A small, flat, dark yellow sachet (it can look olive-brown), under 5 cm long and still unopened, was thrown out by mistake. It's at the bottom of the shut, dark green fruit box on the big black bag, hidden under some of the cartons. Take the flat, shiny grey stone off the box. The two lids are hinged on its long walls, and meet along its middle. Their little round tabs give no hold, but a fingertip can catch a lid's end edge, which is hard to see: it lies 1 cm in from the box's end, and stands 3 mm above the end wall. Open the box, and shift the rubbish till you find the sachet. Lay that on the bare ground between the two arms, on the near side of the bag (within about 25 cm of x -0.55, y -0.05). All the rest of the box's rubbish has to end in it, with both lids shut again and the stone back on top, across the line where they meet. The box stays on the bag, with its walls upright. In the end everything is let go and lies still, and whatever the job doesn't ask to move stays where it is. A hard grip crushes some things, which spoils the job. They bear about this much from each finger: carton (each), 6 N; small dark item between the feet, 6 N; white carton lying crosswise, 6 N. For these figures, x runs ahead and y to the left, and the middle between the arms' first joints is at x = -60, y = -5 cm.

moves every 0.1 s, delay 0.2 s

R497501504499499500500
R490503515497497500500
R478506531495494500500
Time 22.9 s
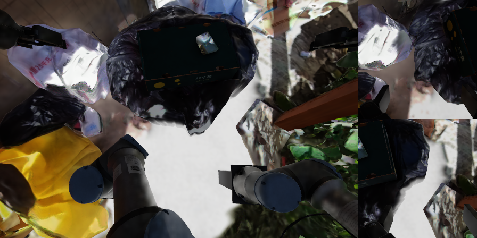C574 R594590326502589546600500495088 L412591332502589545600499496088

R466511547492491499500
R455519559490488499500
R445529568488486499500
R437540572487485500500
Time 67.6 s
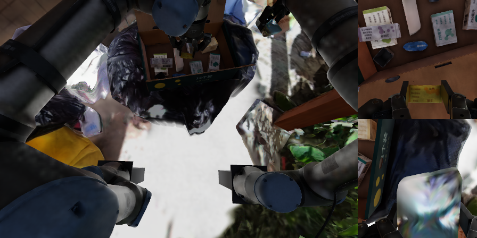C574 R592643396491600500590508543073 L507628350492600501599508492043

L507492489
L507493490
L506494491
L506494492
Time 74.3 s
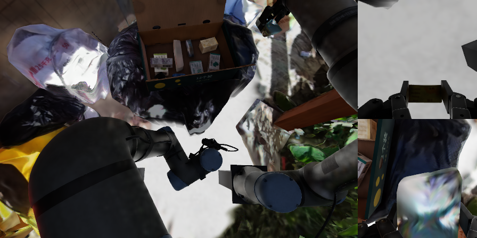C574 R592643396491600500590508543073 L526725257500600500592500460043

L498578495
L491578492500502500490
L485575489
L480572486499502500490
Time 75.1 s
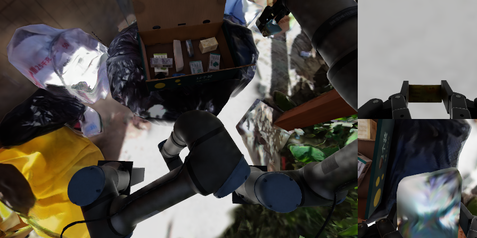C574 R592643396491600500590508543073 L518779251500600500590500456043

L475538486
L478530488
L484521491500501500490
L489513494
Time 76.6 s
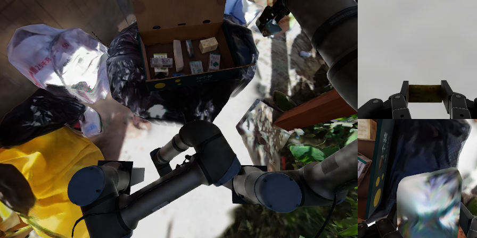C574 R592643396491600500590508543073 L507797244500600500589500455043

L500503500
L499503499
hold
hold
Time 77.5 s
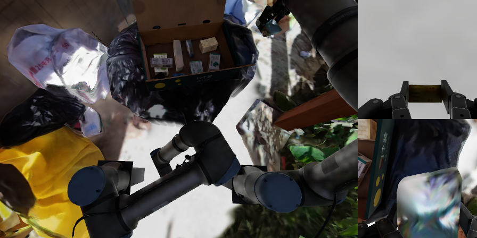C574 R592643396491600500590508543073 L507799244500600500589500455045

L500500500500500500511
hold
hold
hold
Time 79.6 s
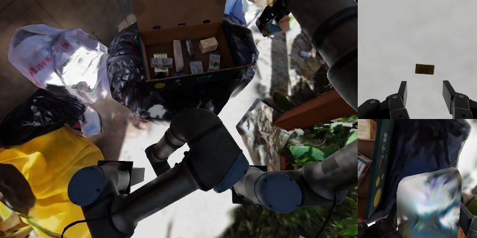C574 R592643396491600500590508543073 L506762248498600500595502468047

L497437515501484502491
L497438515501484502483
L497437515501484502490
L496438517501484501482
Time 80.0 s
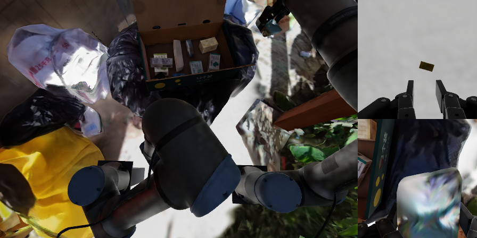C574 R592643396491600500590508543073 L504737254495600500599505491025

L497438519501484502491
L497440522501484502482
L498440525501483502491
L499442529501488501489
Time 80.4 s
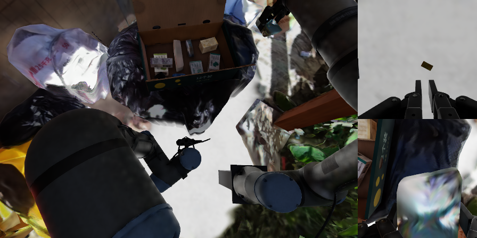C574 R592643396491600500590508543073 L503717259492600500599508508011

L499443531501492500500
L500446535
L500447538
L501450541
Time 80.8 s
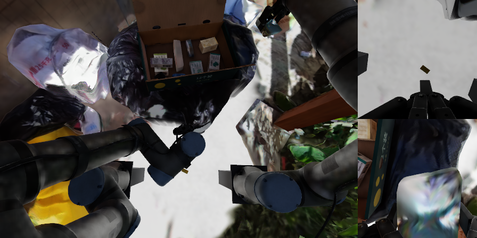C574 R592643396491600500590508543073 L503696270492600500597508521000

L501451542
L501453544
L501453545
L501453545
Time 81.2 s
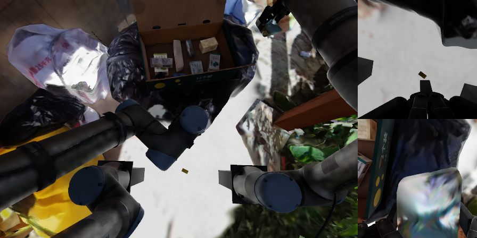C574 R592643396491600500590508543073 L503678286492600500598508521000

L501453545
L501454545
L500454545
L500454544
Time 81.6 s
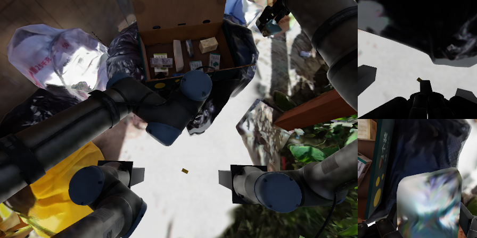C574 R592643396491600500590508543073 L504661302492600500598508521000

L500454544
L501454545
L501455545
L500471529
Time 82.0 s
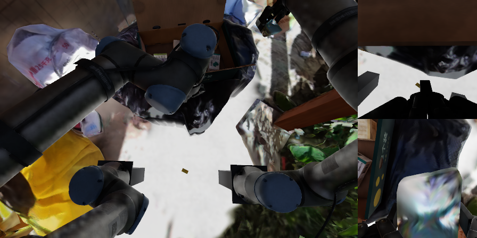C574 R592643396491600500590508543073 L504644318492600500598508521000

L499488512
hold
hold
L498498505
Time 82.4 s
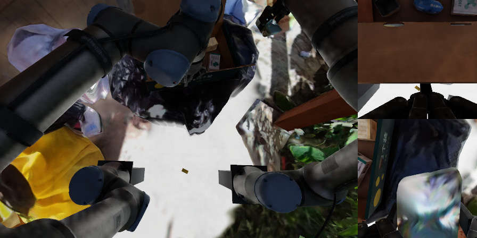C574 R592643396491600500590508543073 L504637326492600500598508521000

L497496510
L496494515
L496494515
L496494516500501501500
L497494516
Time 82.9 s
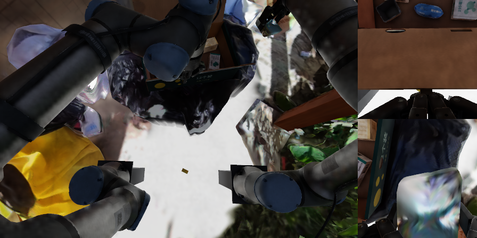C574 R592643396491600500590508543073 L503635330492600500598508521000

L497494516
L497495511
L497496512
L497497513
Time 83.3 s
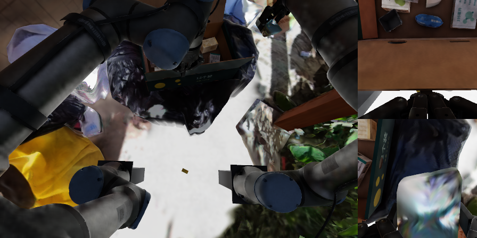C574 R592643396491600500590508543073 L502633335491600500598509520000

L497497517
L497498516
L497498517
L496498516
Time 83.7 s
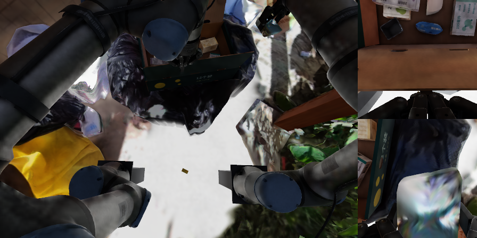C574 R592643396491600500590508543073 L501632340491600500598509520000

L496497516
L497498512
L498500512
L497502513
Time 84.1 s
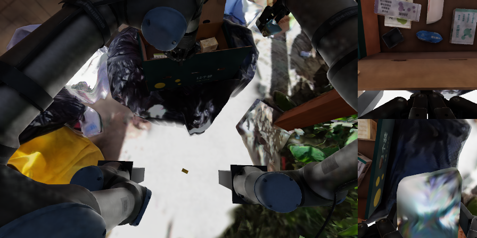C574 R592643396491600500590508543073 L499632346491600500598509520000

L496503517
L496503517
L497503517
L497503516
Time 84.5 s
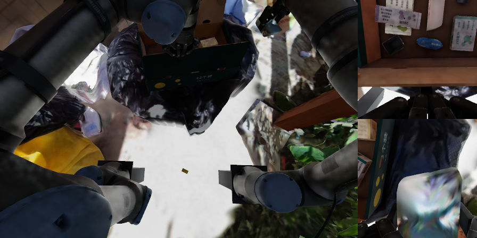C574 R592643396491600500590508543073 L498633351491600500598509520000

L497502517
L497501512
L498503511
L497507511
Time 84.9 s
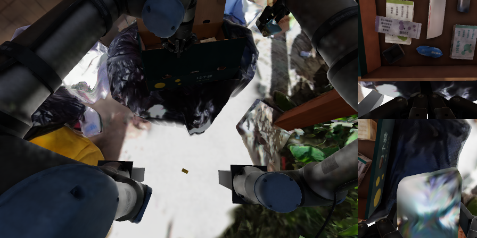C574 R592643396491600500590508543073 L497634356491600500598509520000

L497509515
L496509515
L497508514
L496508514
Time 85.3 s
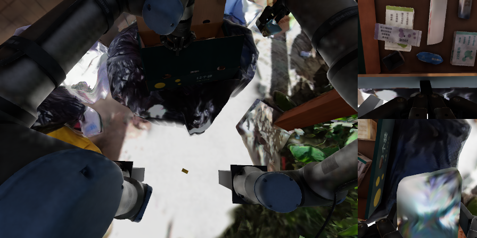C574 R592643396491600500590508543073 L496637360491600500598509520000

L496508514
L497506511
L498508509
L498510509
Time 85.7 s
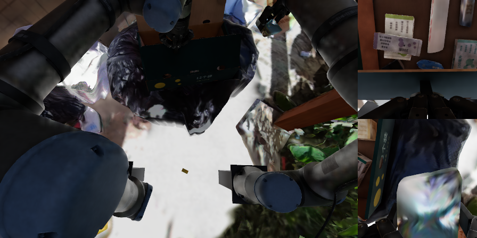C574 R592643396491600500590508543073 L495640365491600500598509520000

L497513510
L497514509
L496514509
L496514509
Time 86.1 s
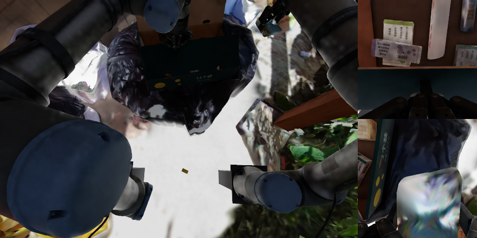C574 R592643396491600500590508543073 L494643368491600500598509520000

L496513509
L497514507
L498515506
L498516505
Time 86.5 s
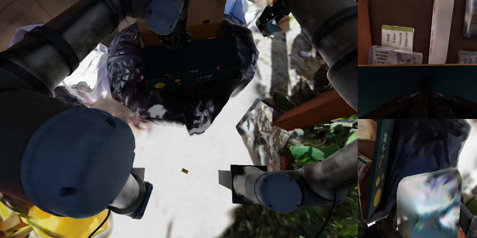C574 R592643396491600500590508543073 L493648371491600500598509520000

L497516505
L497516505
L497517505
L498517505
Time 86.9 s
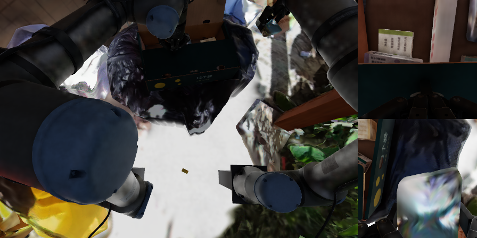C574 R592643396491600500590508543073 L492654373491600500598509520000

L498512503
L497496512
L497483521
L495469536
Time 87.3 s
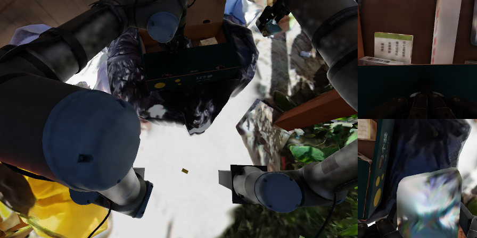C574 R592643396491600500590508543073 L491657374491600500598509520000

L495463542
L494458549
L494459548
L494459548
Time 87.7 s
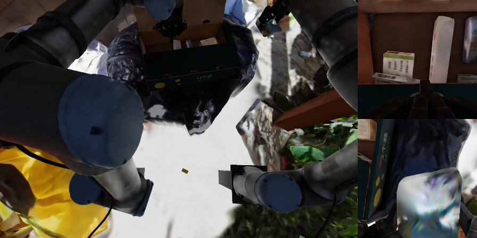C574 R592643396491600500590508543073 L489643391491600500598509520000

L494459548
L494459548
L494460547
L495474534
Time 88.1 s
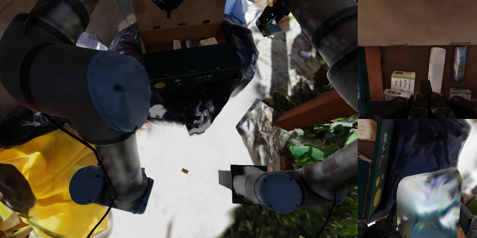C574 R592643396491600500590508543073 L487629407491600500598509520000

L496487523
L497496515
L497495516
L497495516
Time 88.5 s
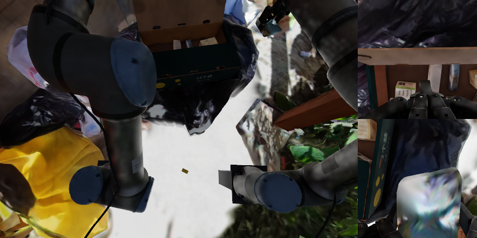C574 R592643396491600500590508543073 L486622417491600500598509520000

L497497512
L497499512
L497500513
L496500516
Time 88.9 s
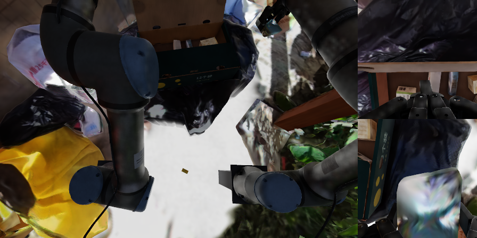C574 R592643396491600500590508543073 L485620422491600500598509520000

L496501516
L496501516
L497500517
L497501515
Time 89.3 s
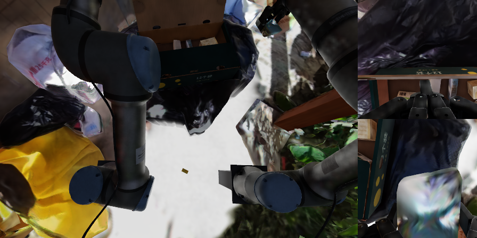C574 R592643396491600500590508543073 L484620428491600500598509520000

L497503512
L497506510
L497510507
L497514505
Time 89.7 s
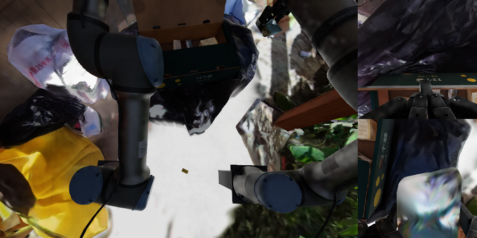C574 R592643396491600500590508543073 L483621432491600500598509520000

L498513502
L498510501
L499511499
L498514498
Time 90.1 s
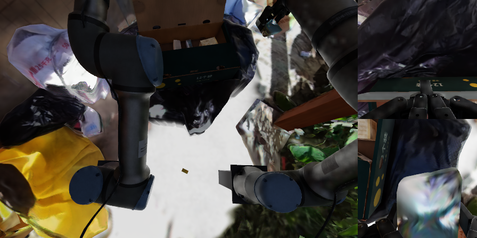C574 R592643396491600500590508543073 L482626434491600500598509520000

L498513499
L498514499
L499508500
L499503499
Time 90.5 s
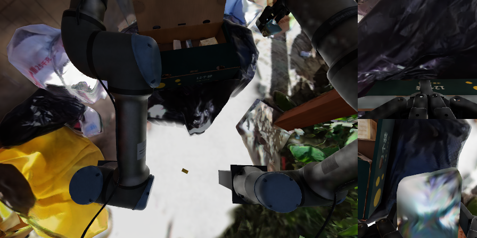C574 R592643396491600500590508543073 L482632433491600500598509520000

L500500498
L501500493
L502498490
L503496486
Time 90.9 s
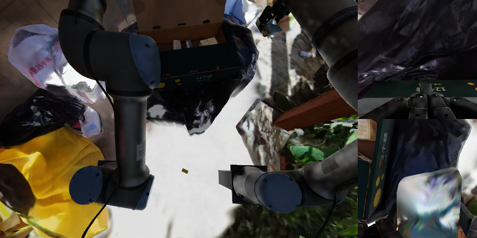C574 R592643396491600500590508543073 L482634432491600500598509520000

L504495485
L504495484
L504494484
L504494484
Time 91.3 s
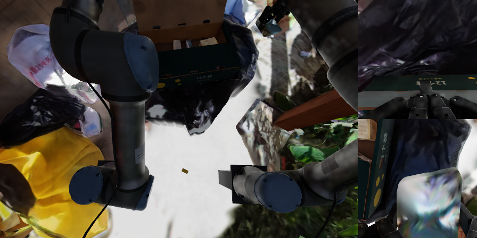C574 R592643396491600500590508543073 L483633427491600500598509520000

L504494484
L504495484
L504496485
L504497485
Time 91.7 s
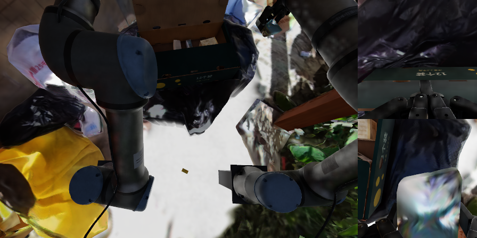C574 R592643396491600500590508543073 L484631421491600500598509520000

L504499485
L504500484
L504500484
L504500484
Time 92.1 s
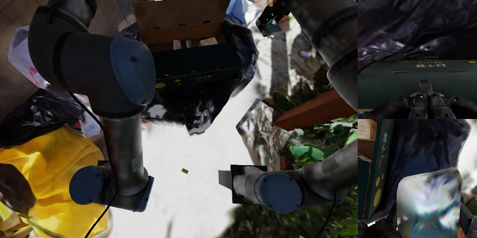C574 R592643396491600500590508543073 L485632416491600500598509520000

L504500484
L504501483
L503501485
L503503486
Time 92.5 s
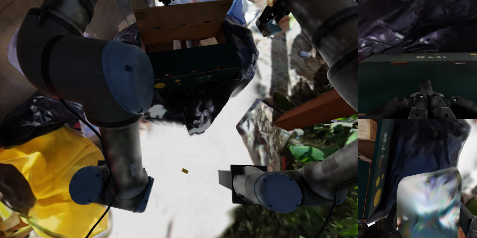C574 R592643396491600500590508543073 L486632410491600500598509520000

L503504487
L503506485
L503506486
L503507486
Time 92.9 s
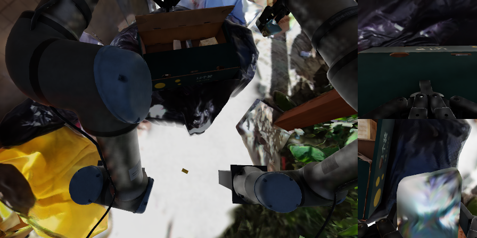C574 R592643396491600500590508543073 L487634405491600500598509520000

L503507486
L503507485
L503506487
L502507489
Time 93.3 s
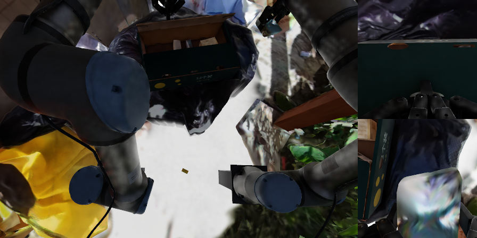C574 R592643396491600500590508543073 L488637400491600500598509520000

L502509490
L502512490
L502512490
L502512490
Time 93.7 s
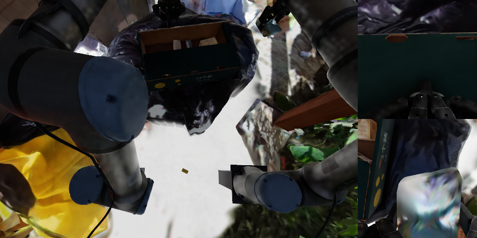C574 R592643396491600500590508543073 L488641396491600500598509520000

L502511490
L502512490
L501509492
L501510494
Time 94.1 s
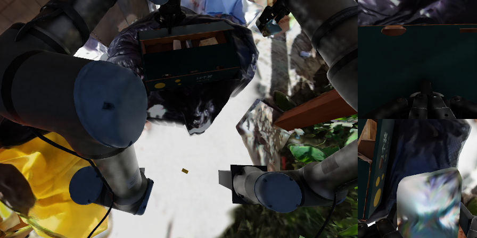C574 R592643396491600500590508543073 L488646392491600500598509520000

L501511495
L501514495
L500515495
L500515495
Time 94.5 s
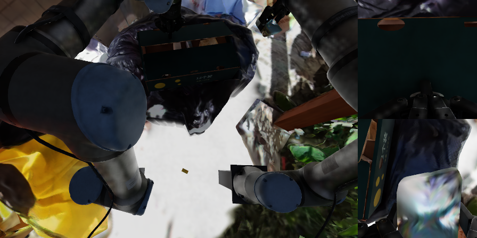C574 R592643396491600500590508543073 L488650390491600500598509520000

L500515495
L501514495
L501512496
L501494488
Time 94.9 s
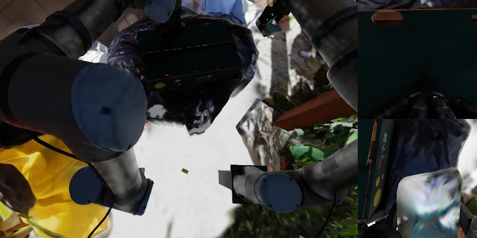C574 R592643396491600500590508543073 L488656389491600500598509520000

L500476481
L495458474
L490453473
L482450474
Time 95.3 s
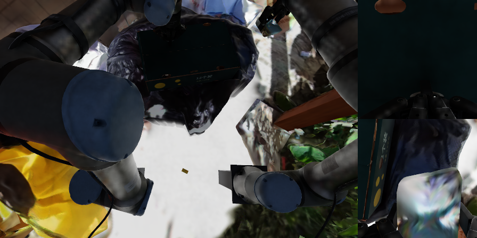C574 R592643396491600500590508543073 L488650383491600500598509520000

L476450477
L473451479
L472451479
L472450479
